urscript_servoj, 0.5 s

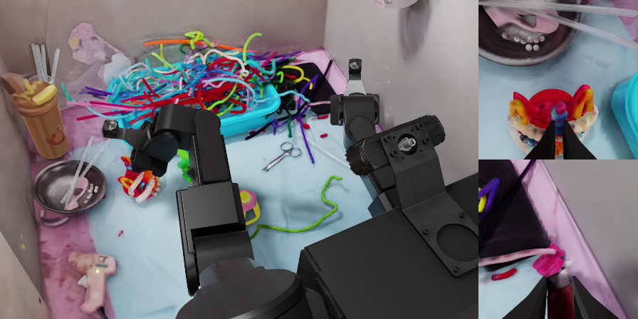R joints -20 1 -4 -83 13 -24 61, 522 -322 53, 58 -43 -69, -51 -86 11, 22. L joints 40 11 -12 57 -10 75 -70, 561 177 69, 33 41 -85, 85 -51 8, 6. Camera -147 288 929, 57 -28 -77, -43 -90 0
servoj([-0.3471, 0.0165, -0.0641, -1.4407, 0.2313, -0.4248, 1.0623]) # right
rq_move(199) # right
servoj([0.6966, 0.1884, -0.2045, 0.9869, -0.1782, 1.3066, -1.2226]) # left
rq_move(240) # left

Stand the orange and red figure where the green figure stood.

rq_move(212) # right
servoj([0.7143, 0.1865, -0.2268, 1.0152, -0.2009, 1.3104, -1.2307]) # left
rq_move(255) # left
